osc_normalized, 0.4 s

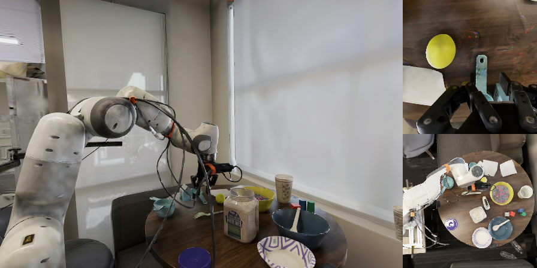R 575 279 54, -2 20 -98, -100 -1 2, 47. Camera 162 -565 409, 44 90 -7, 90 -44 -2

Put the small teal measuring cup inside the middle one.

[0.000, 0.029, -0.145, 0.000, 0.000, 0.000, 0.03]
